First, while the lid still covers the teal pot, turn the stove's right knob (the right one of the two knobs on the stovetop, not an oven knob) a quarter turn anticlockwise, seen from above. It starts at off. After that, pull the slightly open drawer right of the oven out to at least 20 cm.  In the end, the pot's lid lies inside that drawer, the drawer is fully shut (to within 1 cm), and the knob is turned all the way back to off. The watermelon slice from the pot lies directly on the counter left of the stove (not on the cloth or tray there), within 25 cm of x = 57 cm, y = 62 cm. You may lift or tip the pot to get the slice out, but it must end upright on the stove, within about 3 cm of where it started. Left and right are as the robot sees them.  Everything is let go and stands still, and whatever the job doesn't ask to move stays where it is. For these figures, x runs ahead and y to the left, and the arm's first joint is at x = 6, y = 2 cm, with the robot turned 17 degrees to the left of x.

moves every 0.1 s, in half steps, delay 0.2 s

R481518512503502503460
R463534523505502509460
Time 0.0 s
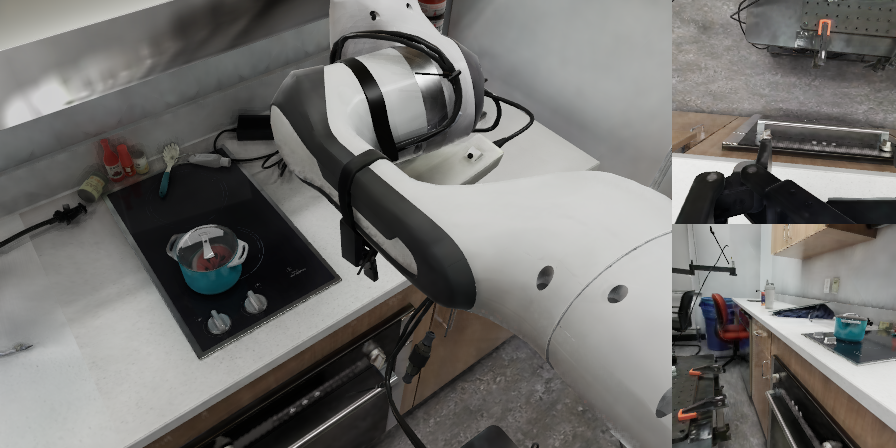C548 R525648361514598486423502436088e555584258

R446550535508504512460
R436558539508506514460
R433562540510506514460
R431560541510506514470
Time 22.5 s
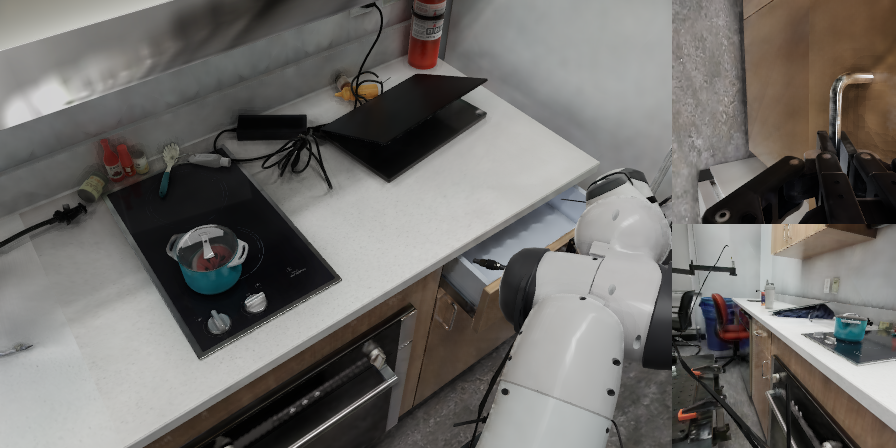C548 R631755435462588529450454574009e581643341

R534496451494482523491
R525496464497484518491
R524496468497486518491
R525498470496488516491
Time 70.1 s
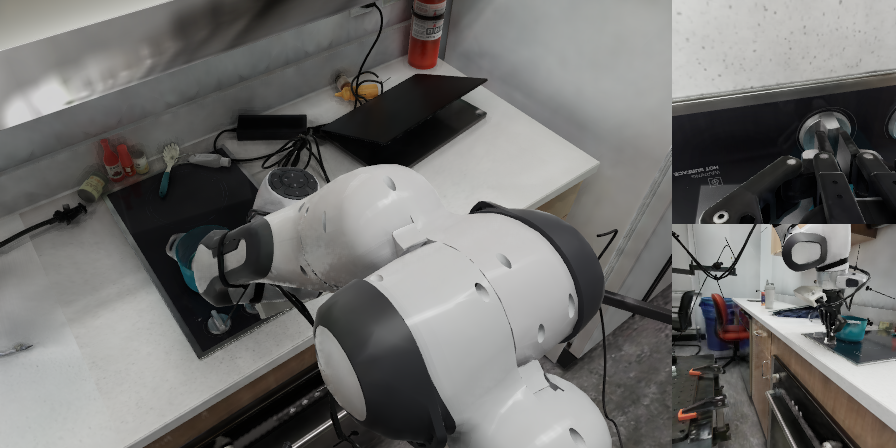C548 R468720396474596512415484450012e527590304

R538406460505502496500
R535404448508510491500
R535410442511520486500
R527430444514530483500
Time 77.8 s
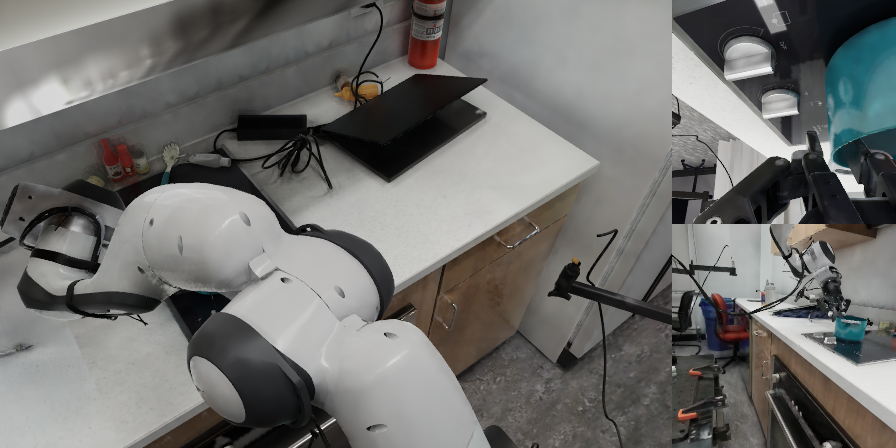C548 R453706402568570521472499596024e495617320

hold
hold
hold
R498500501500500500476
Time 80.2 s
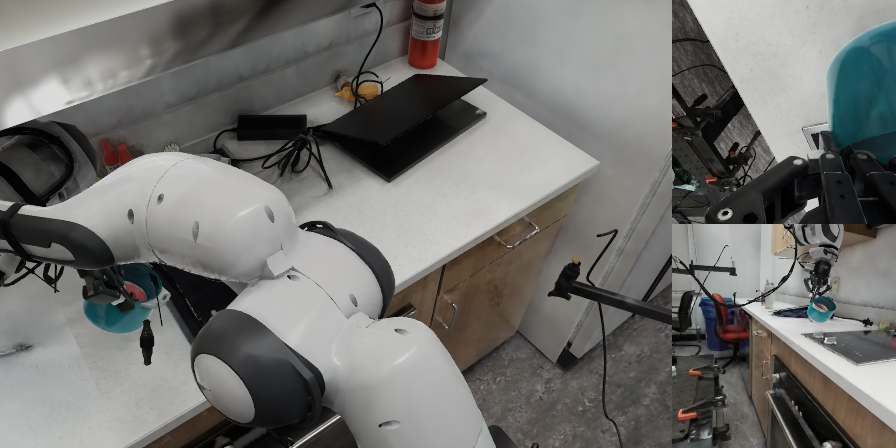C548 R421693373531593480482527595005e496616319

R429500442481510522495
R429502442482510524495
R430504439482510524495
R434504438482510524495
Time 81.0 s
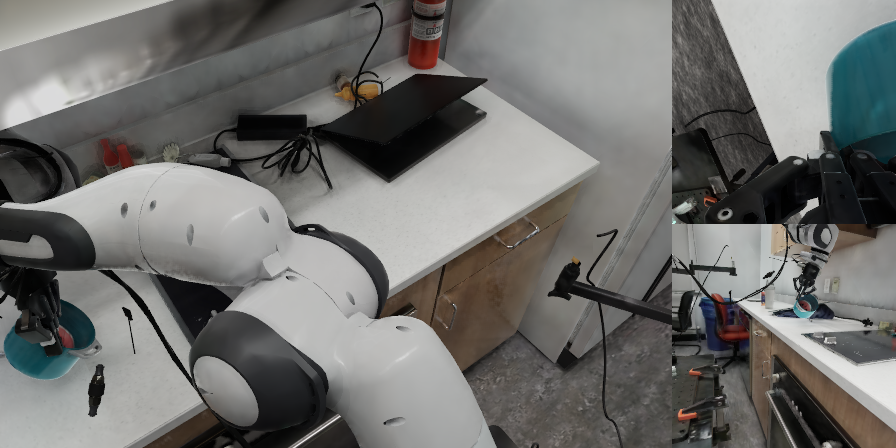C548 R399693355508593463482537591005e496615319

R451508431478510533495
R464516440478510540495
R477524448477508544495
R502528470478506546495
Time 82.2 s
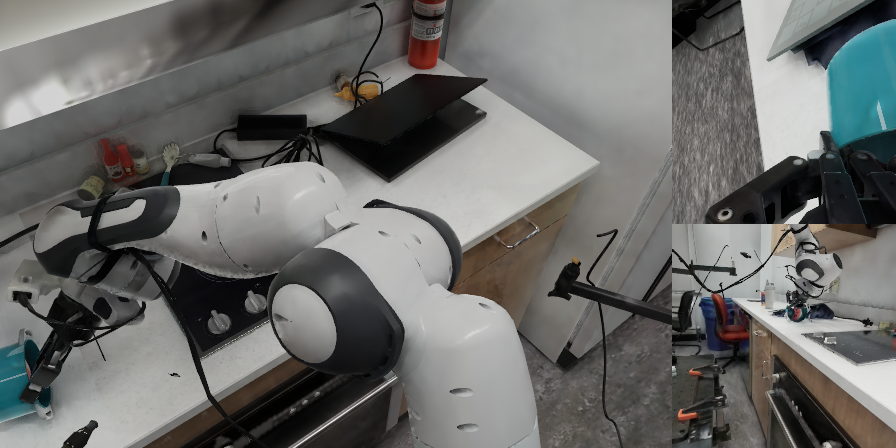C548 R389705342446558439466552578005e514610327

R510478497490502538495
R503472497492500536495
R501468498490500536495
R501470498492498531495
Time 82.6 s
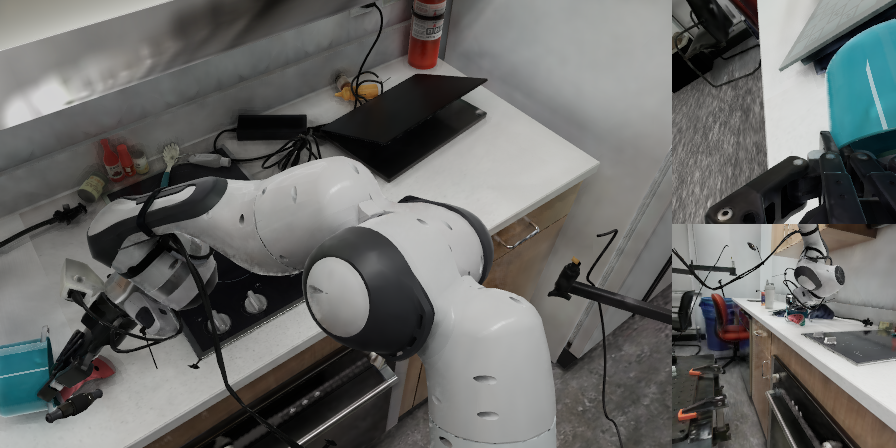C548 R394705343435543437460550576005e521611331

R506468498491498534495
R508466498490496536495
R510464499487496541495
R506466500489496534495
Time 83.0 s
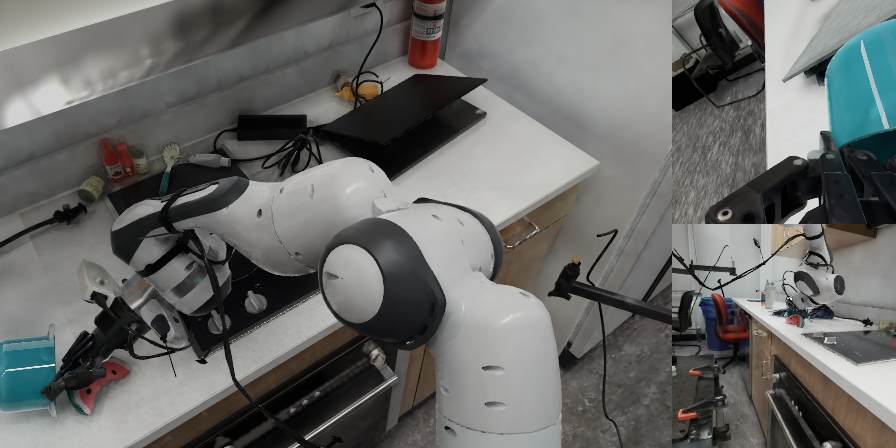C548 R396704344429533438456548576005e525613334

R502466499491496526495
R497464497495496520495
R492462494496494516495
R492460494498494515495
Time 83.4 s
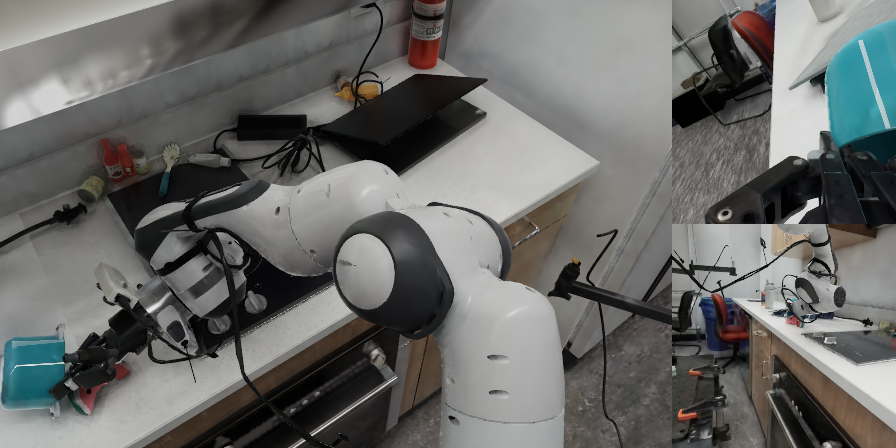C548 R398705344426524437452546574005e528616337

R493462496498494513495
R494468502499496511495
R498480507498498509495
R498490507
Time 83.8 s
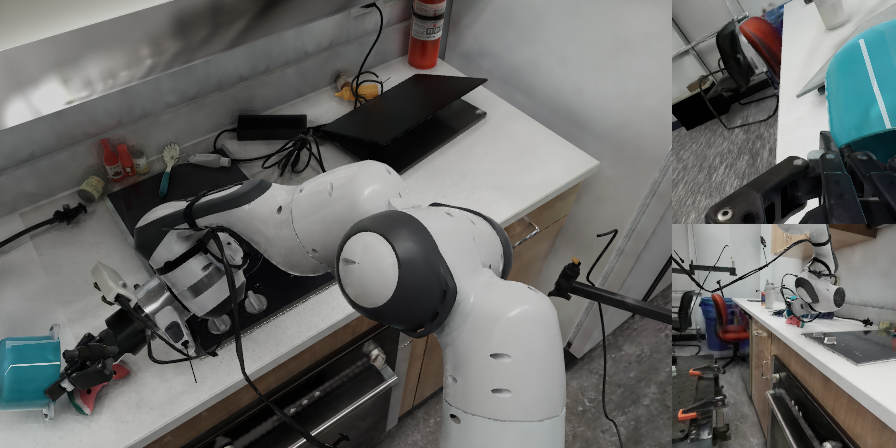C548 R397702343426520436448545573005e529617338

R499500502
R498504501
R498504499
hold
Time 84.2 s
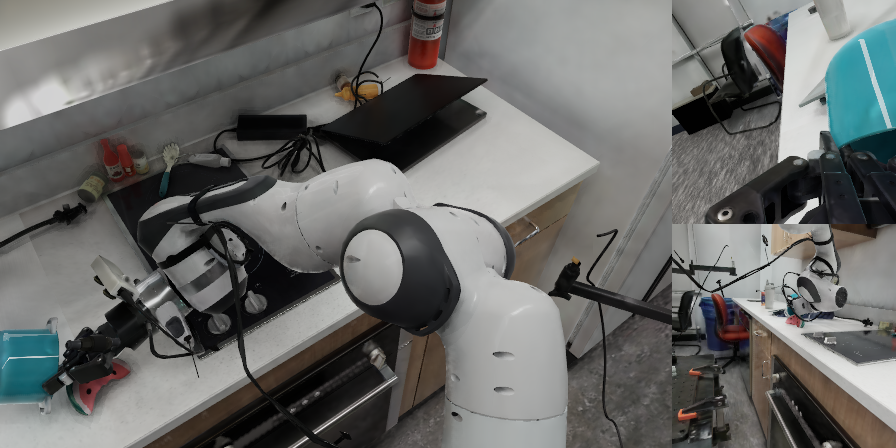C548 R397700344426518435447543573005e530617338

hold
hold
hold
hold
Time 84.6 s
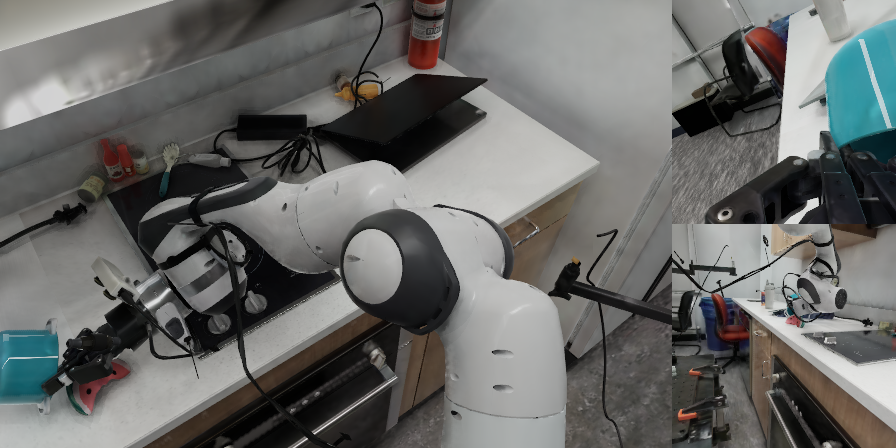C548 R397700344426517435447543572005e529618339

hold
R483482490
R464460483
R448444480506500484495
R439434478510500470495
R441434482516500456495
R447434482524500445495
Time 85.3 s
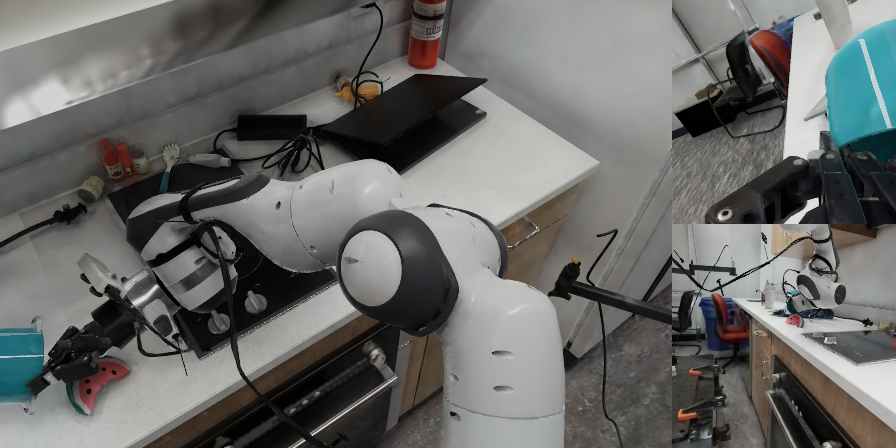C548 R393696342426516434445543572005e528617338

R462448490527500442495
R473464502528500440495
R494484521527500442495
R510498535525500443495
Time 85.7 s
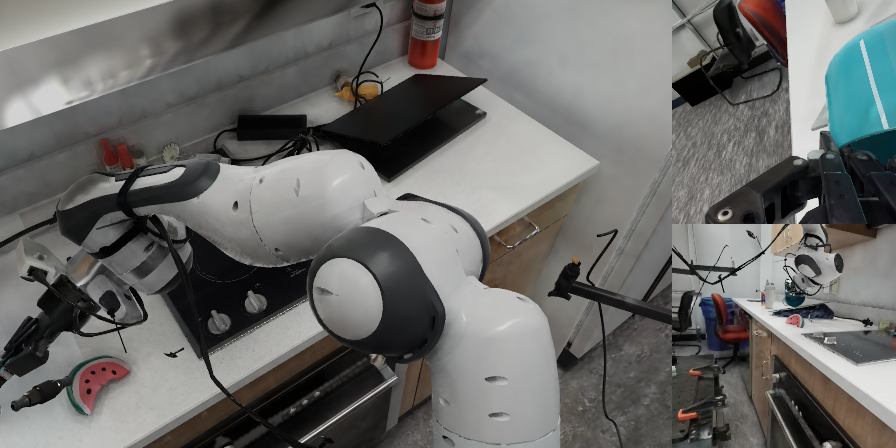C548 R384684338436538433453549573005e520608328

R531500549522498446495
R545496562522498446495
R556490571521498450495
R562482576520496453495
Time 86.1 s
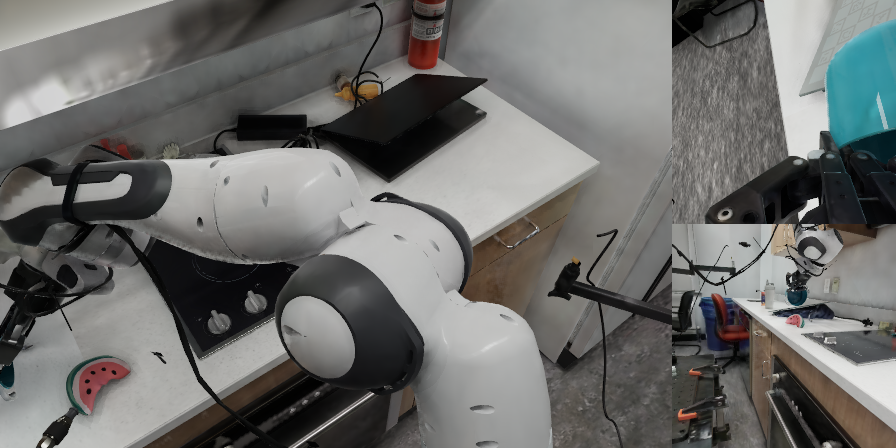C548 R385683341452563439464549579005e514604321

R564480575519496457495
R563482573519496459495
R561486572518498463495
R556490571517498466495
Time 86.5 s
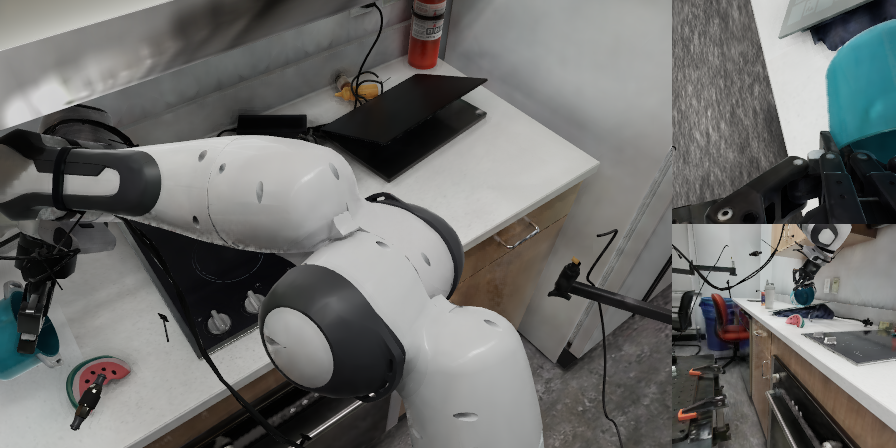C548 R396682351472579445472548583005e512605320

R556496569516496468495
R554498570516496468495
R554502570516496468495
R552502570516496470495
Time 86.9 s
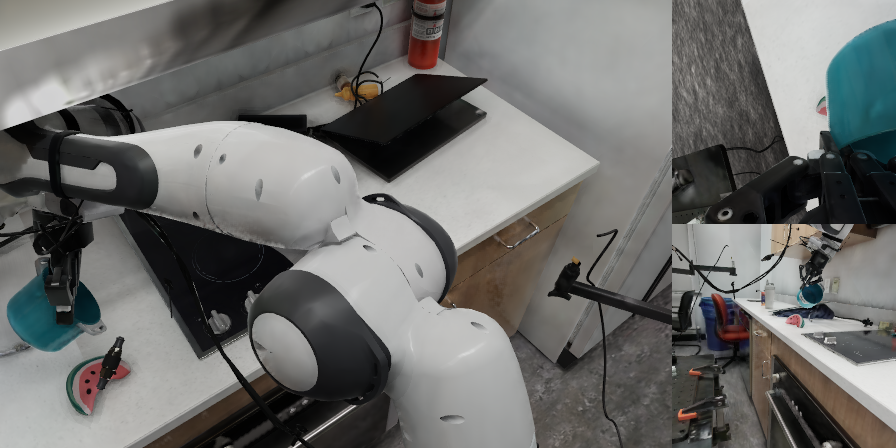C548 R408680361488587453477544587005e510606320

R552506570516496470495
R554510570517496472495
R553516568517496472495
R553520568519494472495
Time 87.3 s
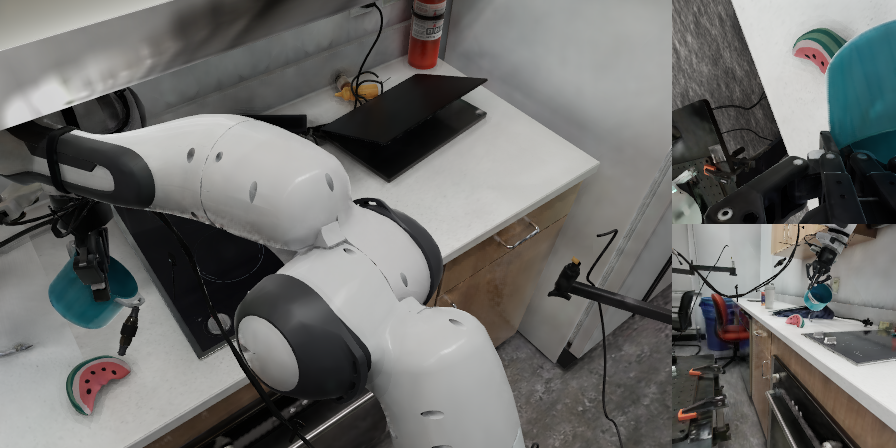C548 R418680372505592461480540590005e506610322

R553524566519492472495
R553528566519490474495
R554534563519488474495
R556536563521488471495
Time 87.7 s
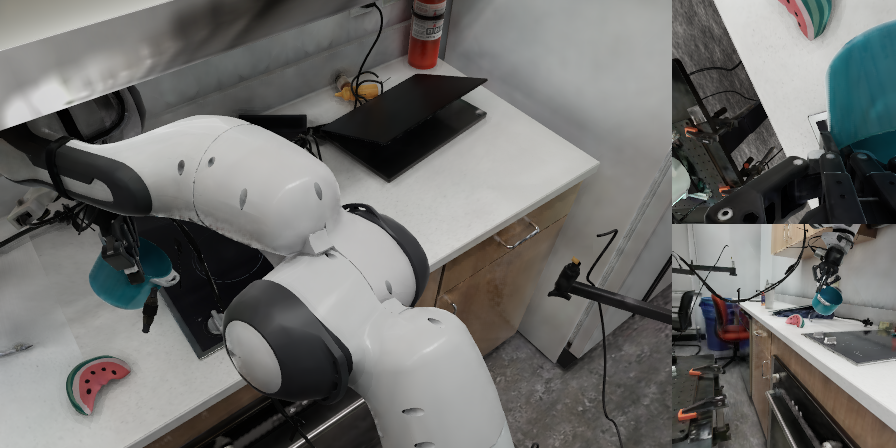C548 R429683381520593470484533593005e503613323

R557540560523486470495
R557542558522484469495
R556544557526482467495
R559548554527482465495
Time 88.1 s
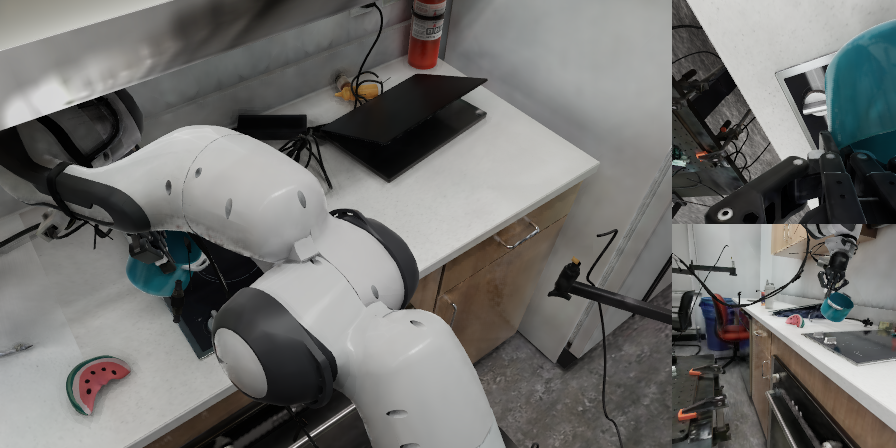C548 R438688391535592482484525596005e501616324

R553546547531480464495
R547544540533478463495
R529532527526484476495
R517534514525486480495
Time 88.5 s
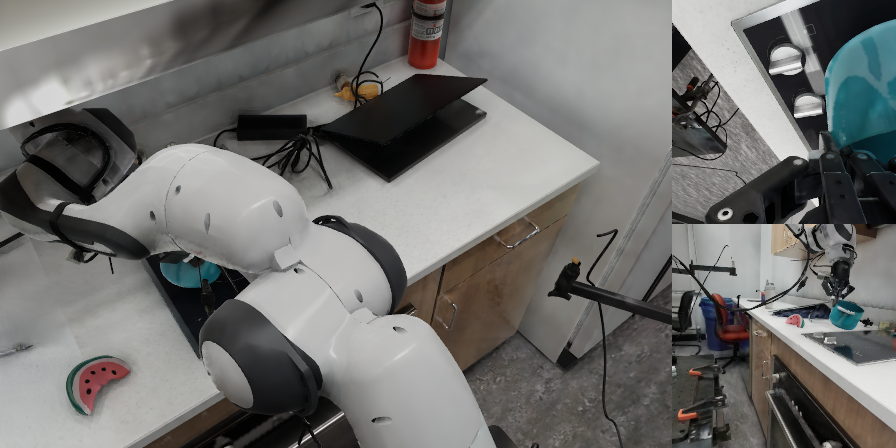C548 R448694399554584497481516597005e498617322

R513534509524488483495
R512534507522488483495
R509532504521490486495
R506528505516492491495
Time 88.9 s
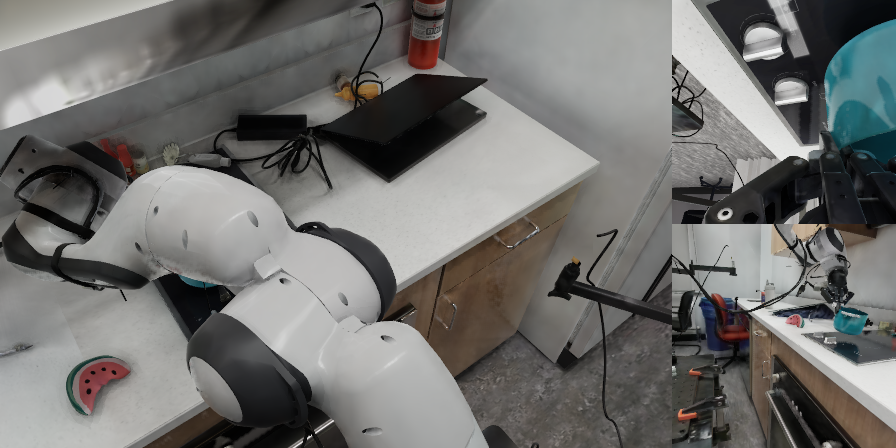C548 R451699401564576510476508597005e495617320

R503526503511492495495
R502524506508494498495
R500526506506494500495
R498526507506494500495
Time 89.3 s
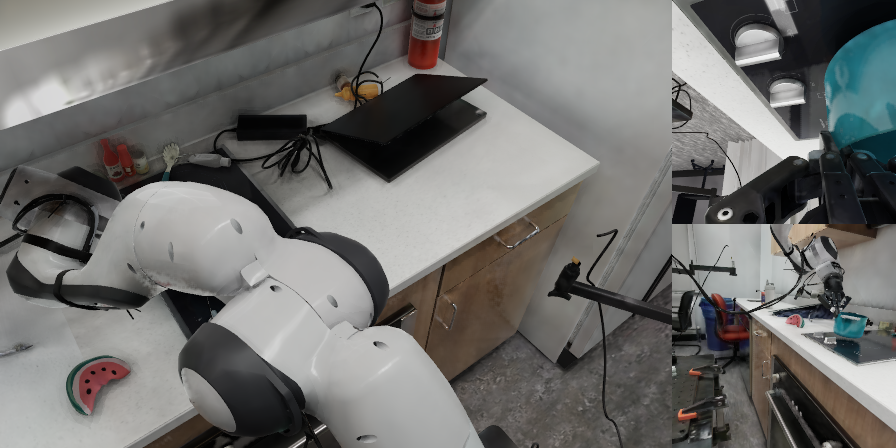C548 R453702401568571516474503597005e494617319

R497524505506496500495
R495520504506496500495
R495516504506496500495
R493512504505496503495
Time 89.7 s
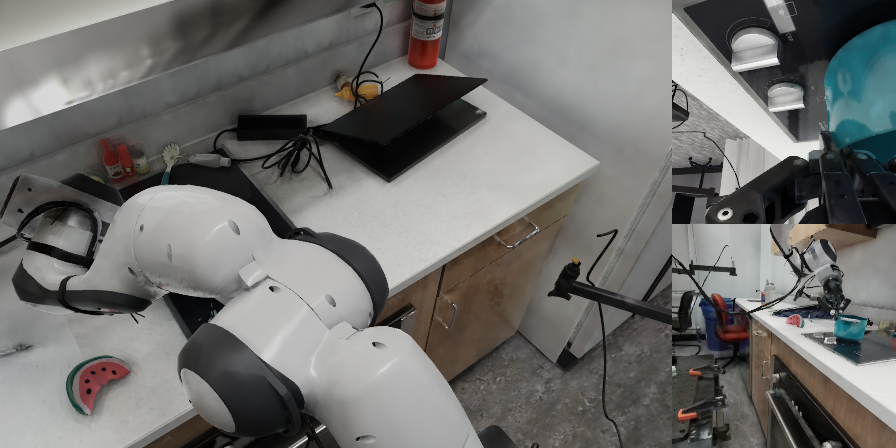C548 R453704401569570517474503596005e494617319

R493510504505496503495
R495510506505496503495
R495510504503496503495
R497508503
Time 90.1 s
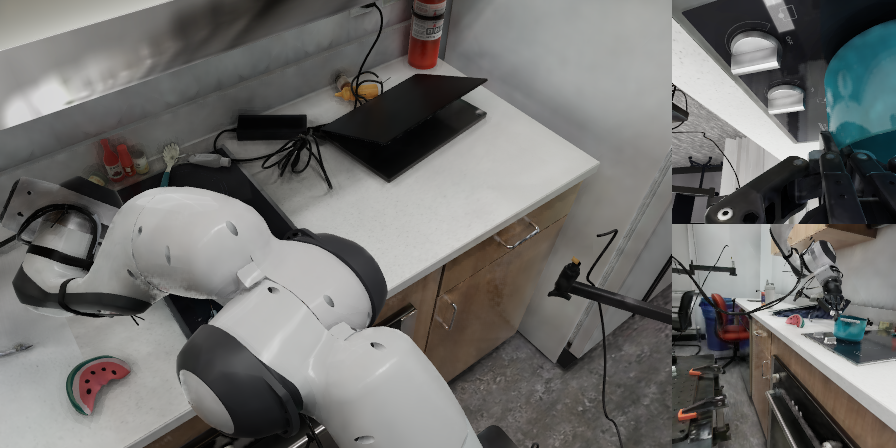C548 R453705402569570518473502596005e493618319

R498506499
R499504498
R501502498
R501502498
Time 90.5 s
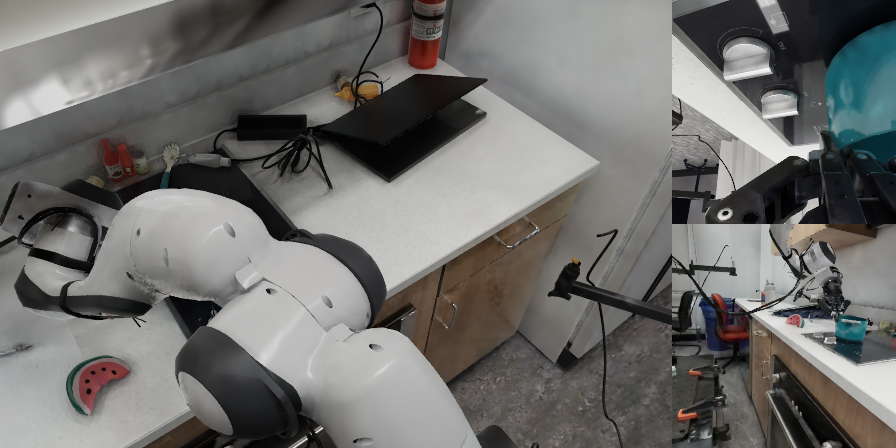C548 R452706402568570520472500596005e493618318

R501502496
R501502496
R501502496
hold
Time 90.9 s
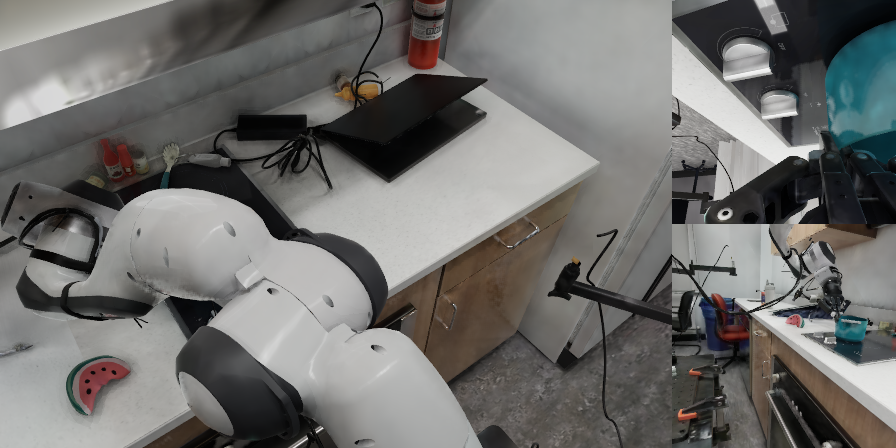C548 R452706402568570520472500596005e493617318

hold
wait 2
R501500498499500498521
R501500498499500498521
R501478498499500498520
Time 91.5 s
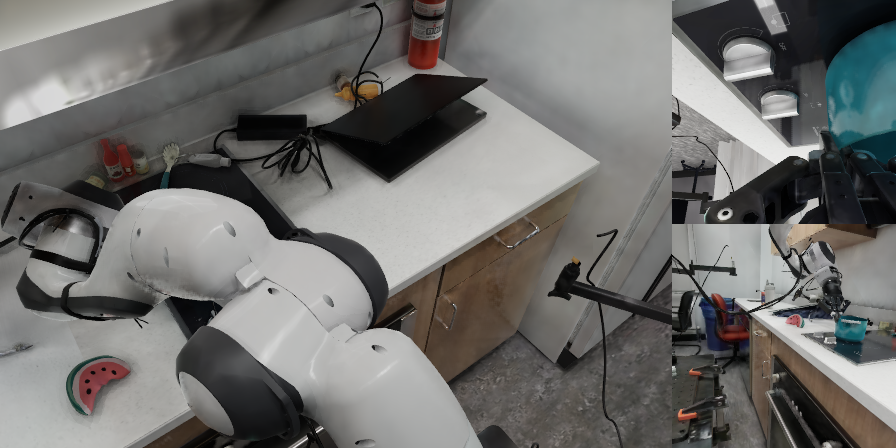C548 R452706402568571520472500596005e494617318

R498452501500500500510
R501428496
R505412490
R514408477
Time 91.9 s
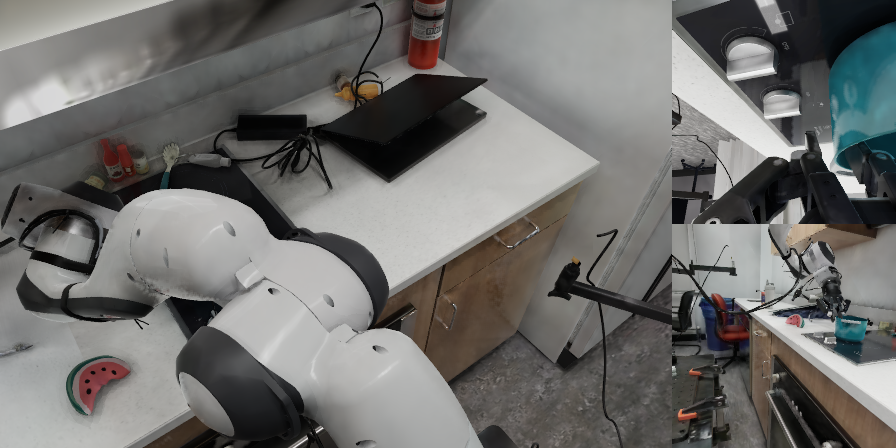C548 R453705402568570520471500596026e494616317

R522414469
R530422460
R535428454
R529446464
